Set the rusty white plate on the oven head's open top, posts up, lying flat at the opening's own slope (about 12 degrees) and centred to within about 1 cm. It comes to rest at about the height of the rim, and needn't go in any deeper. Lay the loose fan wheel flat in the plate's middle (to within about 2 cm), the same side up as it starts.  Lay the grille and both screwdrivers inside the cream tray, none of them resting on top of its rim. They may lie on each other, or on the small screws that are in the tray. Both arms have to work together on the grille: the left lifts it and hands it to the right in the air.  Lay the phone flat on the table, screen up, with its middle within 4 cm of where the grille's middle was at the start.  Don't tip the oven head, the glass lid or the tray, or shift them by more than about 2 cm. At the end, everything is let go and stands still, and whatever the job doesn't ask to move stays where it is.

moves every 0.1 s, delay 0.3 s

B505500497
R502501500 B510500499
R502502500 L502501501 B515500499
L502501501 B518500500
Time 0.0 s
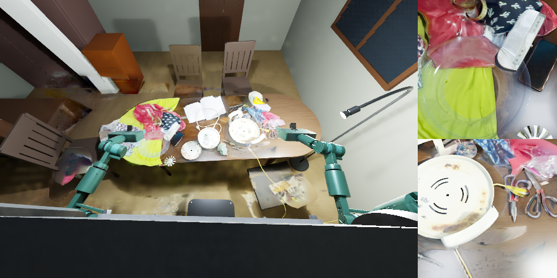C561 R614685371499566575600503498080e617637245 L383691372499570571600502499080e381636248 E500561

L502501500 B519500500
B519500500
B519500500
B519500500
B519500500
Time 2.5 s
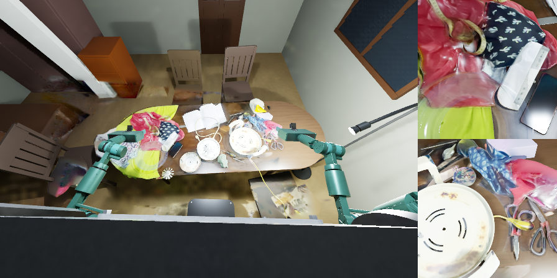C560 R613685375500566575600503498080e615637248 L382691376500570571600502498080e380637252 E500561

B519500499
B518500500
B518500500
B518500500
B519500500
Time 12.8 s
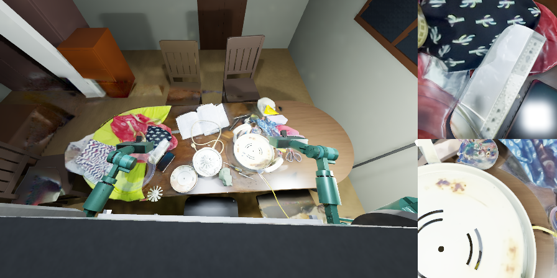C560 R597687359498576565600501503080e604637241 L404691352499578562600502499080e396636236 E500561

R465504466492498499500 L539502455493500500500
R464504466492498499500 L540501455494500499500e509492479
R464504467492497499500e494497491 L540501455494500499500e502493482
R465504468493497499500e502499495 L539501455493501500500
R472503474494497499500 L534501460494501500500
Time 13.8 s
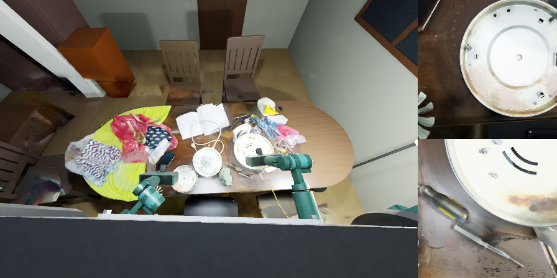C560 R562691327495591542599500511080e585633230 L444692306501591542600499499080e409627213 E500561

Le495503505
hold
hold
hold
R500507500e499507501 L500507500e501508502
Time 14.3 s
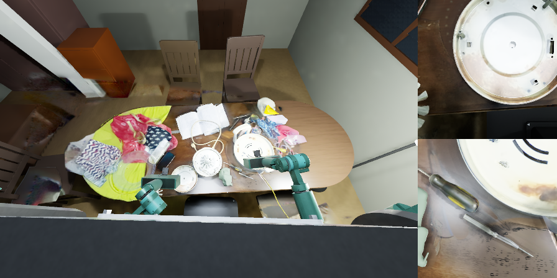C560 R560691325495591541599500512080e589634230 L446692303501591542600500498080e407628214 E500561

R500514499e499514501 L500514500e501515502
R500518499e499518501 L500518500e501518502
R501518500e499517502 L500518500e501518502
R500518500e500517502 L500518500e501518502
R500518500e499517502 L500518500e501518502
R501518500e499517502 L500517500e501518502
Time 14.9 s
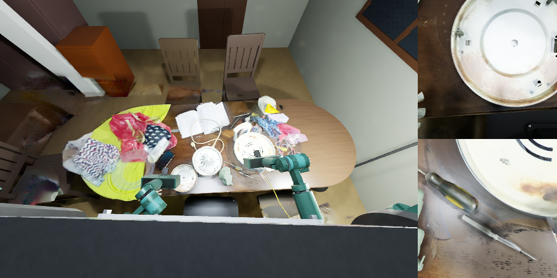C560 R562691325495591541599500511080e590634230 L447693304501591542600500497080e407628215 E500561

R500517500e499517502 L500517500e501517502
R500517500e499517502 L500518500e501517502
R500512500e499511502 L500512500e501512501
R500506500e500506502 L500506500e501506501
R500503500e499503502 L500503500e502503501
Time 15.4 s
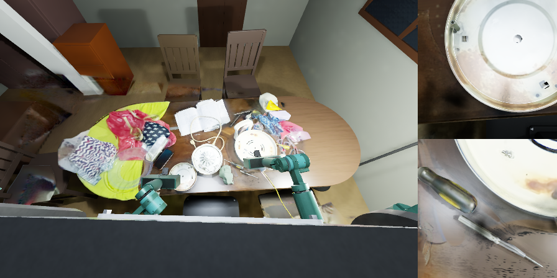C560 R558692324495591541599500512080e587635229 L444693301501591542600500498080e404628212 E500561

R500503500e499504501 L500502500e502504501
R500503500e498505502 L500502500e502505502
R500503500e498506502 L500503500e502506501
R500504499e499504501 L500504500e501505502
R500502500e499503501 L500503500e501503502
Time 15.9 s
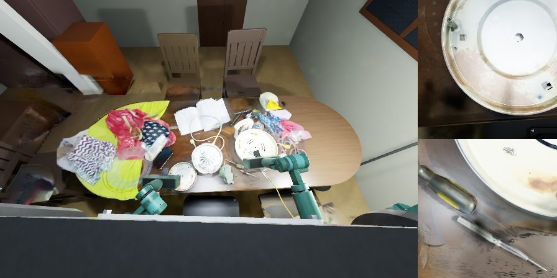C561 R560693329495591541599500511080e588635233 L446694307501591542600500497080e406628218 E500561

R500503500e499504502 L501503500e502504501
R500503500e499505502 L500503500e502505501
R500503500e498506502 L500502500e502506501
R500504500e499504501 L500503500e501504501
R500502500e499503501 L500503500e501503501
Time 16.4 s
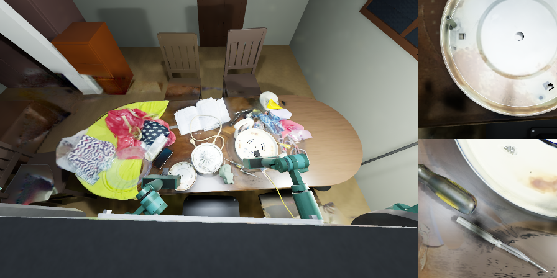C561 R560693329495591541599500511080e588635233 L446694307501591542600500497080e406628218 E500561

R500502500e499504502 L500503500e502504501
R500503500e499505501 L500503500e502505501
R500503500e499506501 L500503500e502506501
R500504499e499504501 L500503500e501504501
Re499502501 Le501502501
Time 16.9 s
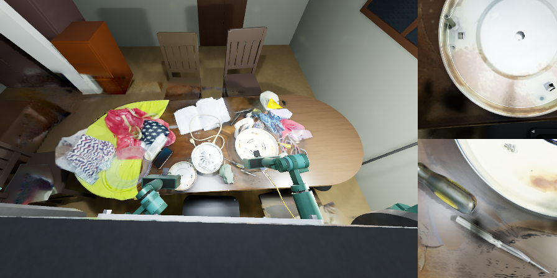C560 R559691325495591541599500512080e588633230 L445692303501591542600500498080e405627214 E500561

Re499502501 Le501502501
Re499502502 Le501502501
Re499502502 Le501502501
Re499502502 Le501502501
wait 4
R497503501498494497460 L498503503496501500460
R493506502496488495460 L495506506493502500460
R488508504494480492467e515507537 L492509512490504500463e488517541
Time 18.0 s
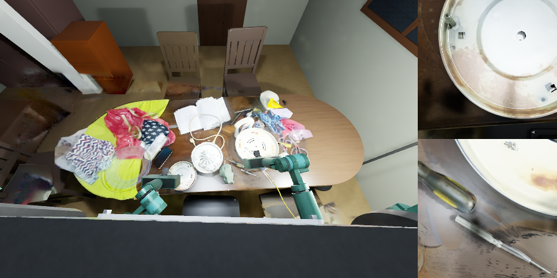C560 R559690325495591541599500512080e588633232 L445692303501591542600500498080e405627216 E500561

R485511504492474490479e516506547 L489512516487505501474e484520556
R484512506492471488490 L486513523484506502486
R483512506492470488500 L484516524481507502495
R482513506492470489500 L488519522484506501500e491506563
R483513507492471489500 L491522518487505500500e488502553
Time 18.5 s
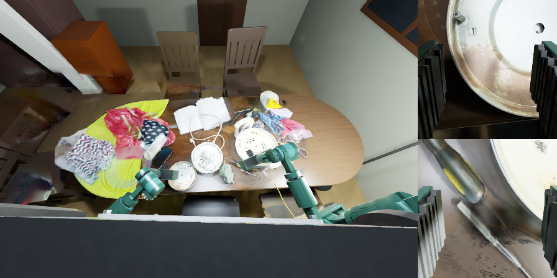C560 R553695326496596528589490545041e592634246 L441697308501597523600501491037e402633232 E500561

R486520505493476490500 L494522511492503500500
R488528504494480492500 L497521505
R493525503497489496500 L499515501
R498519501 L500510500
R500510500 L500505500e493500505
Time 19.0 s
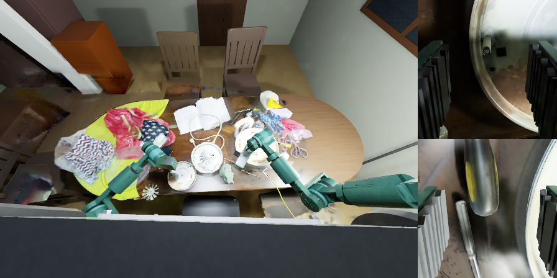C560 R545705329506599513551486585038e589631267 L435708317500600500598500482034e400635257 E500561

R500502500 Le493500505
hold
hold
hold
R501514503501498500500 L499510499500500500488
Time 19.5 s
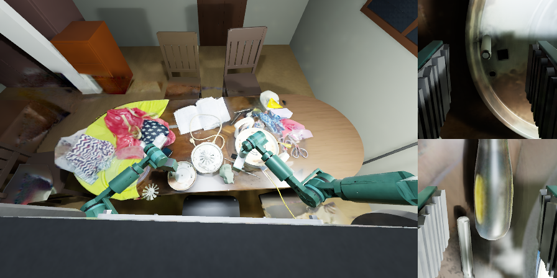C560 R544711329507599511545487588038e587630270 L435712316500600499598500482034e398635258 E500561

R502527505501496500500 L499519499500500501488
R502527504 L500518500500500501494
R502524503 L500516500
R501513502 L500509500
R500503500 Le494500502
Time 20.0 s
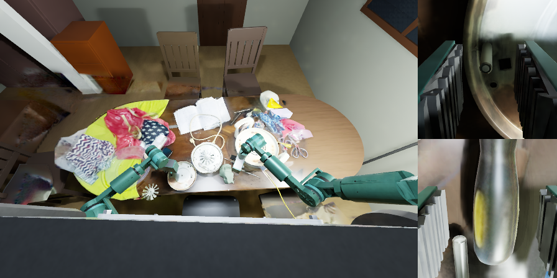C560 R543718330506599513542486590038e587630271 L435716316499600499598500482023e398635258 E500561

Le494500502
hold
hold
hold
R501502501
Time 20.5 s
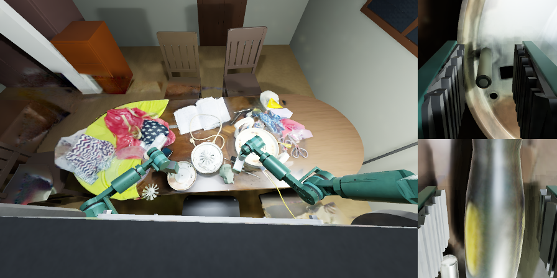C560 R545723331506599512542486590038e586629272 L435720316499600499598501482022e397635259 E500561

R501503501
R500503501
R500503500
R500503500
R500503500
R500503501
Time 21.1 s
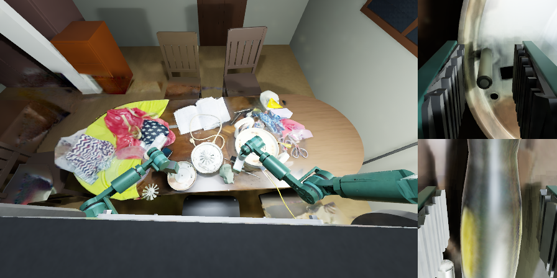C560 R545724331506599513542486589038e586629273 L435720316499600499598501482021e397635259 E500561

R500500500
R500500500
hold
hold
hold
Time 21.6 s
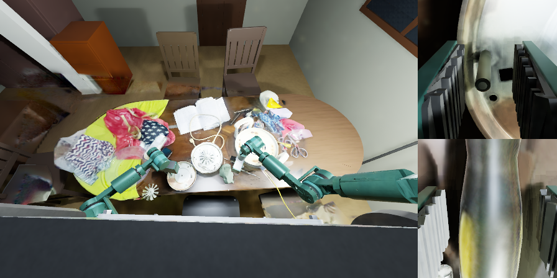C560 R544724332506599513542486590038e586629273 L435720316499600499598501482021e397635259 E500561

R500500500500499500461 L500500500500500500478
R500500500500500500461 L500500500500500500478
R500501500500500500471 L500500500500500500487
R500501500500500500473 L500500500500500500494
R500500500500500500473 L500500499500500500494
R500500500500500500473 L500500500500500500494
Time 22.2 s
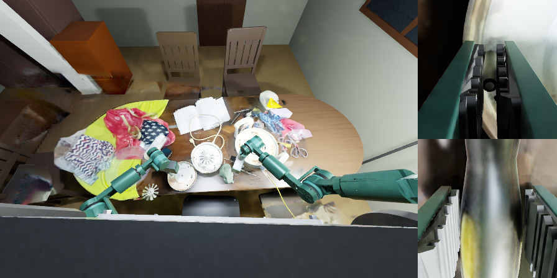C560 R544724332506599513542486590027e586629273 L435720316499600499598501482006e397635259 E500561

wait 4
R501492499 L490496497
R503484498 L480491494
R507473496 L483471495
R511463495 L489455496
R523464501500501500490 L509451506502500499494
R535468505499503500490 L526452513503500499494
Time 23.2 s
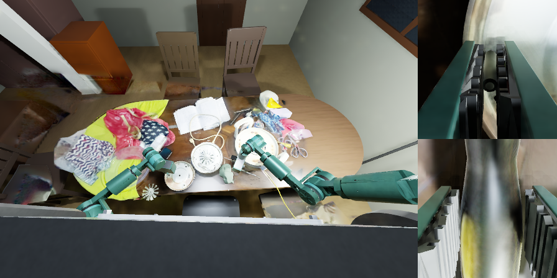C560 R545719331506599513542486589027e588630272 L430715315499600500598501482006e395635258 E500561

R543480512500505500490 L545471524506500498494
R547493516500505500490 L557491530508500497494
R547502517500505499490 L559497530507500498494
R546508517500505499490 L560497530507500498494e528489530
R529518511500503500490 L555497529507500498494e523488530
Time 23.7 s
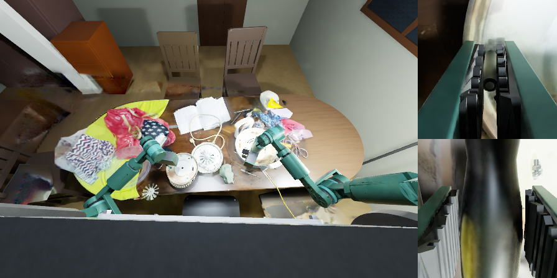C560 R558704333505599513546486588027e599632270 L439695320500600505598501482006e400635262 E500561

R515527505 L550497527507501498494
R505523501 L531505518504501498494
R502516500 L514513510
R500508500 L504509504e497498510
R499502500 L501502501e495499507
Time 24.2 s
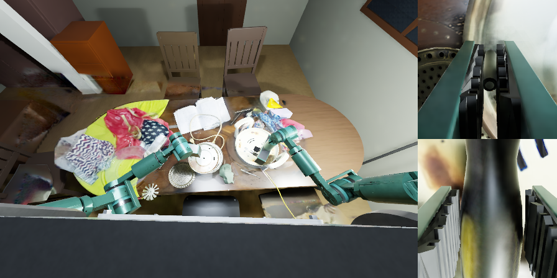C560 R577711339508599512551485585027e609632272 L470694335505598517598498482006e416629274 E500561

hold
hold
hold
hold
R501501500 L499501502
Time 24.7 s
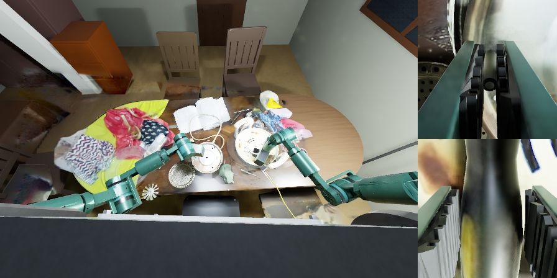C560 R578715339507599512551486585027e609632271 L474697337506598518598497481006e417627278 E500561

R501502500 L499502503500499501494
R500502500501501500490 L499502504
R500502500 L499501503e492499510
R500503499 L500502501e490499511
R501504499 L500503501
R501504500 L500503501
R500504500 L500504501
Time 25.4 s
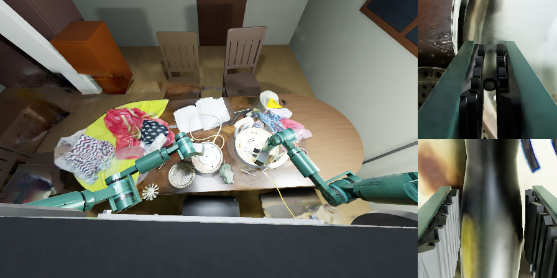C560 R578716339508599513552485584027e609632271 L474698338505598518598498482006e416627280 E500561

R500504500 L500504500
R500504500 L500504500e493499508
R500502500 L500504501e492498510
L499503501
L500503501
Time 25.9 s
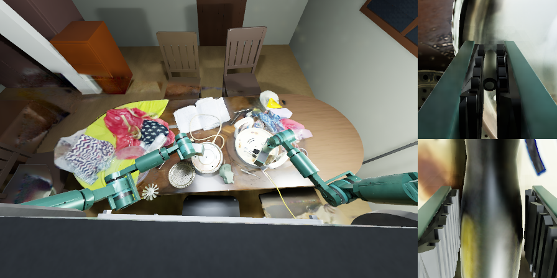C560 R578718339508599513552485584027e609633271 L474700339505598519598498482006e415626282 E500561

L500504501
L500500500
L500500500
hold
L500500499
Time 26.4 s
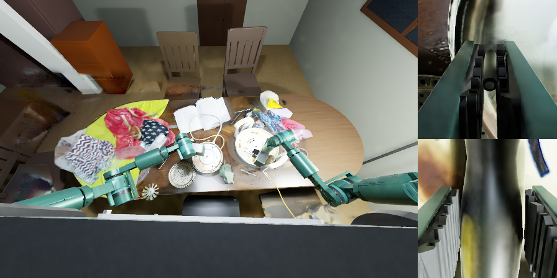C560 R578718339508599513552485584027e609633271 L474700340506598519598498482006e414626284 E500561

L500499499
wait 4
R500500500500500500514 L500500500500500500514
R500500500500500500510 L500500500500500500508
R500500500500500500507
hold
hold
hold
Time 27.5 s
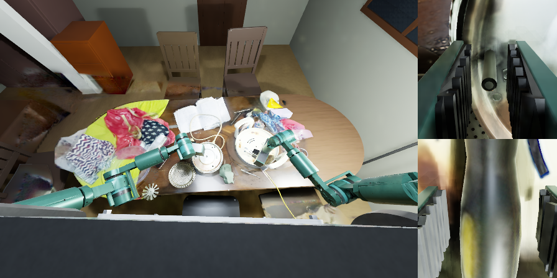C560 R578718339508599513552485584037e609633271 L474700340506598519598498482015e414626284 E500561

hold
R499496499 L498490497
R499491498 L497479494500499500500
R498486496 L486485484499485499500
R496482494499499500500 L472495475497472498500
R489485486498497501489 L468504471497468498500e482514473
R483490478496496502489 L467510470497467498500e481513470
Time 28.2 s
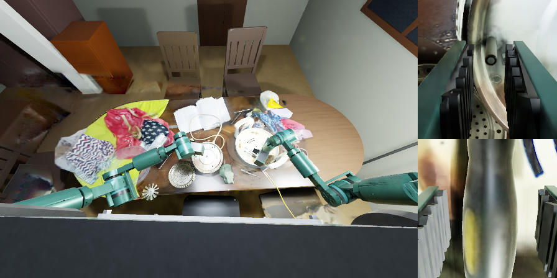C560 R578716339508599513552485584037e609633270 L474696338506598519598498483014e413626284 E500561

R480495473495496503495 L467512471497467497500
R478499472495495503500 L467512470497467497500
R479501472495495502500 L466512469497467498500
R479501473495495502500 L466513469496467498500
R484508479496496502500 L467512469496467498500
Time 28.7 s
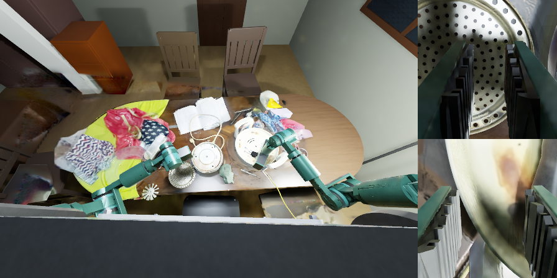C560 R570709329504600507547492588027e608633267 L455698323500599515588493548014e404633267 E500561

R488516485498497502500 L467511470497466497500e485502467
R494517491 L467512470497466497500e483501467
R498516497 L467512470497467498500
R500512500 L468512470497467498500
R500508500 L467512470497466497500
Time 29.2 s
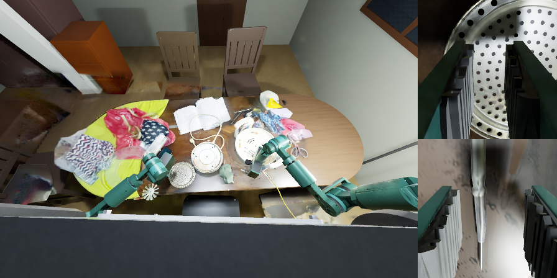C560 R561713318500600501541499591027e605634263 L437703307497600507540495592014e398635247 E500561

R500504500 L472520475497473498500
L479530479497480499500e487497483
L490526490499489499500e486499495
L497520498
L499510500
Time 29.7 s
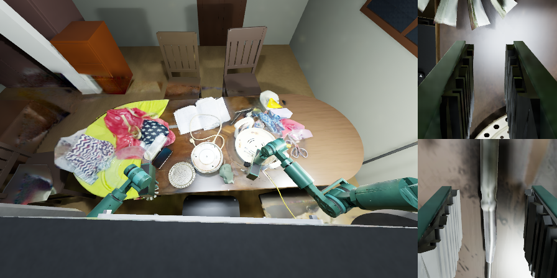C560 R561718317500600501540499591027e604634263 L420712293499600501482499598014e393633230 E500561

L500502500
hold
hold
R500509499499500499500 L499507499
R499516499 L498514498
